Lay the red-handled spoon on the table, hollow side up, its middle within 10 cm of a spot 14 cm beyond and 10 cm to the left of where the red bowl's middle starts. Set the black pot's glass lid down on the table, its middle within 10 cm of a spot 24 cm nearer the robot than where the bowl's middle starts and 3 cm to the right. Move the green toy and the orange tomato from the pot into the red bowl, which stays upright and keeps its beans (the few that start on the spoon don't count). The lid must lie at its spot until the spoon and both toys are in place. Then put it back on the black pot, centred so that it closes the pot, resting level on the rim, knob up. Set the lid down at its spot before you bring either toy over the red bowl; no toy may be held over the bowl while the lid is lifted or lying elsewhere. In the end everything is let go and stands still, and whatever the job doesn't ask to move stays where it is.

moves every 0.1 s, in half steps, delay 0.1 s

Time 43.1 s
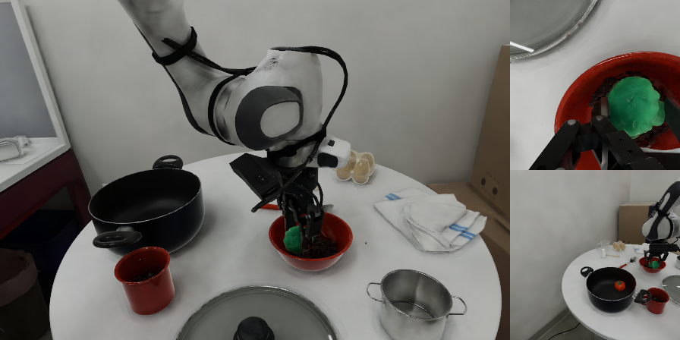C526 R518603375501600500460500592055e450461318

R513508510
R510506510
R512506511
R512508511
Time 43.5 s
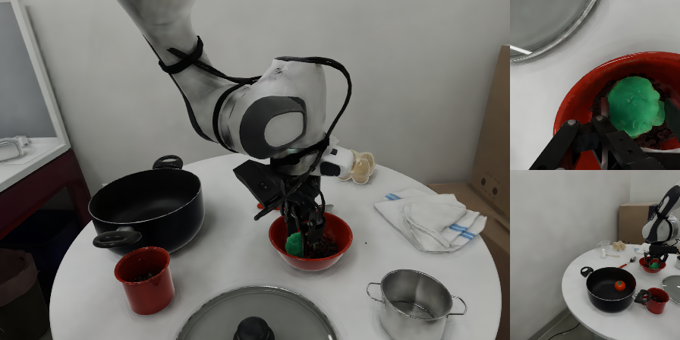C526 R518606375500600500461500592055e452463319

R512502511
R512498511
R510494510
R510494510
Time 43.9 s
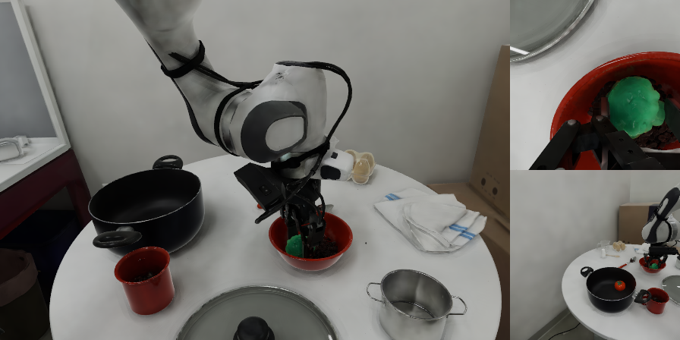C526 R518608375500600500462500592055e452464319

R510494510
R511494508
R510494507
R506494505
R503494502
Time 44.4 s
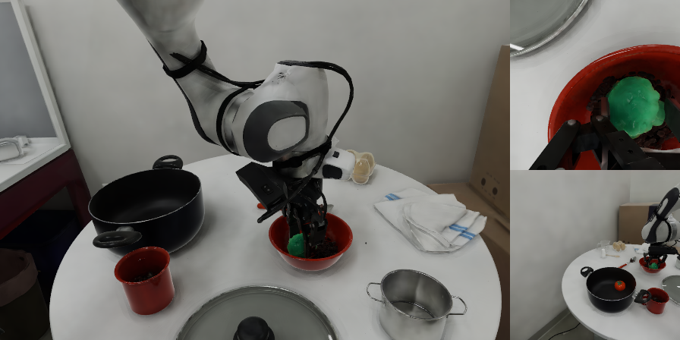C526 R519608376500600500462500592055e453465319

R497496500
R496498499
R495498496
R495498496
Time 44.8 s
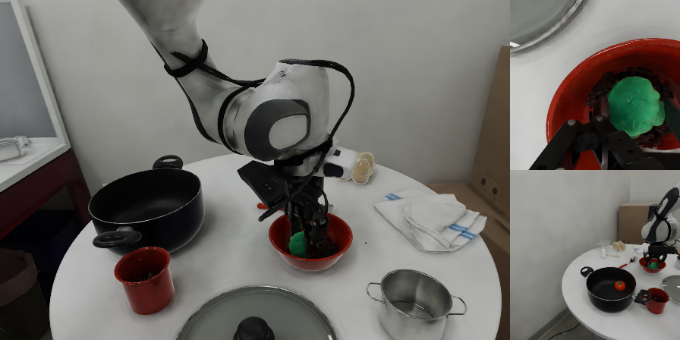C526 R520607377500600501462499593055e453465319

R498498496
hold
hold
hold
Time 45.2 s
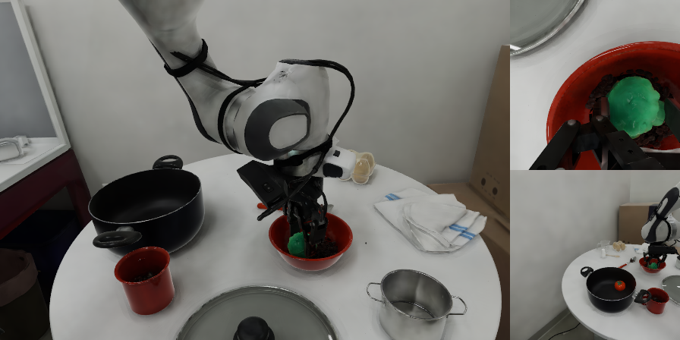C526 R519607377500600500463499593055e453465319

hold
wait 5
R501498498498498499514
R501496498498498499514
R500496497498500499514
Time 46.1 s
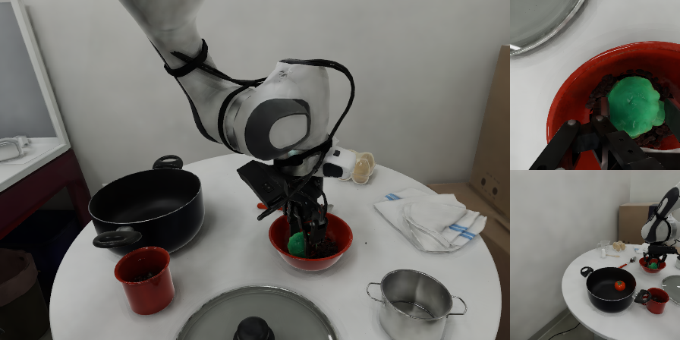C526 R520607377500600500462500593058e453465319

R498496499498500499508
R496468499498502499500
R493440502500504497500
R469428511501510496500
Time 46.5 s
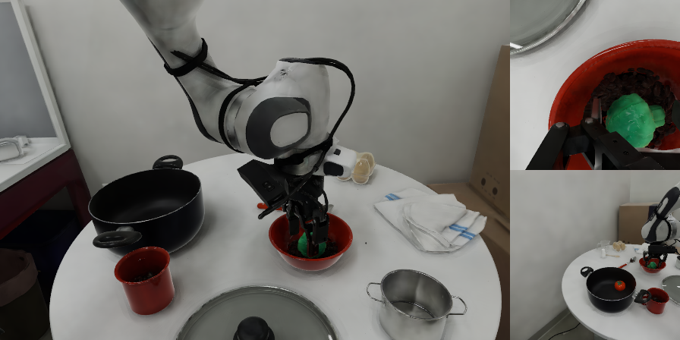C526 R520606377500600500463500593069e452464319

R441426518499516494500
R413434519500518493500
R419454511499514494500
R417460510500516493504
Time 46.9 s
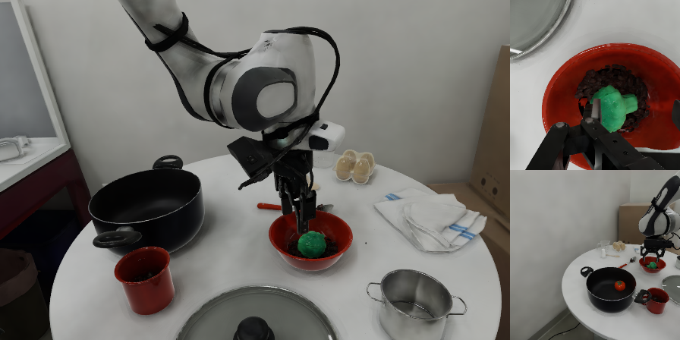C526 R515596381502600500470501595069e446458319

R421462508500518490500
R422458511501520488500
R434464510503516490500
R429466514504516488500
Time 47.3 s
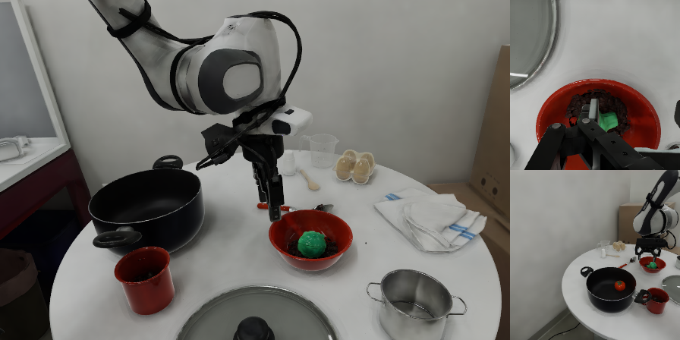C526 R503591385505600498478503598073e438452320

R427468517504518488500
R420468519505520486500
R431474518506516489500
R428476518506516489500
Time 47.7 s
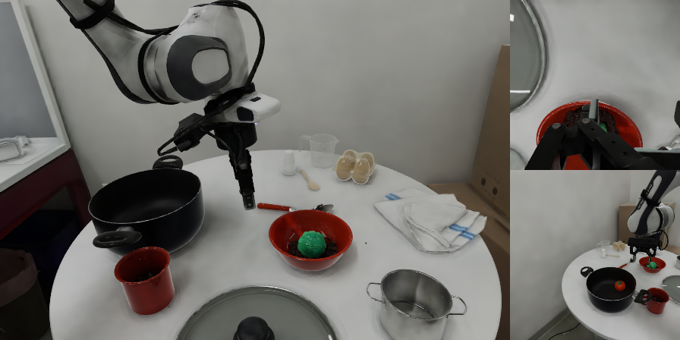C526 R493586389509600497487504599073e429447320

R425478519506516489500
R420478522504518488500
R431482518506514489500
R426484521506514489505
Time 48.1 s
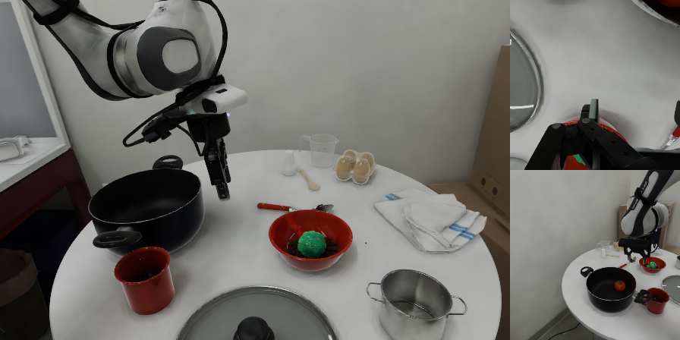C526 R482583393513599496496504600073e421445321

R424486520504516491505
R418486525504518491500
R430488519506514492500
R425488519503514492500
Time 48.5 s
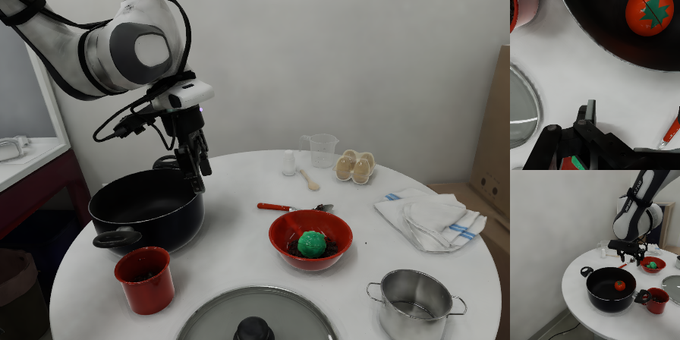C526 R471581397517599496505503600078e413444321

R425488516503516492500
R425488516502516494500
R428490515502514494500
R451492508501510496500
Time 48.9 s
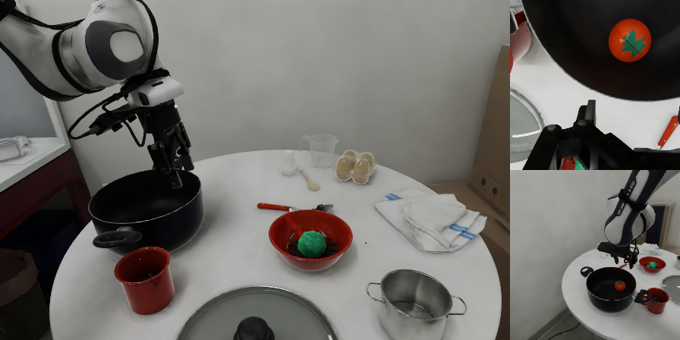C526 R460580401520598496513501599078e407443321

R462492506501508496500
R471492505500508497500
R472494507500508497500
R471494508500506497500
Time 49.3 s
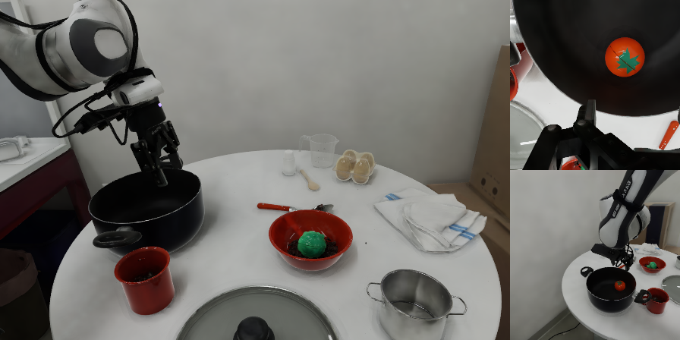C526 R454579403522597495518501598078e403443321

R472494511
R474496511500504497500
R477496510
R479496511500504497500
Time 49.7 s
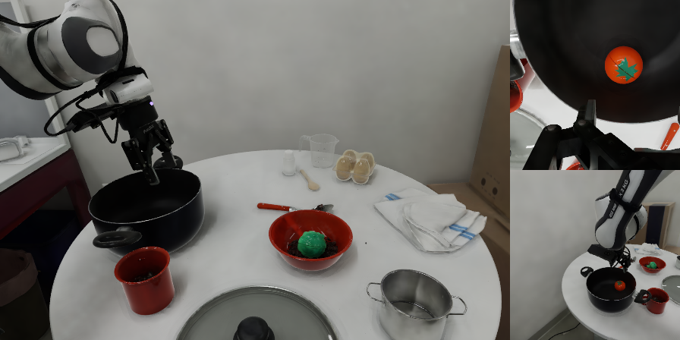C526 R450578404523597494521501598078e401443321

R482498511
R487500510
R492502507
R496502505
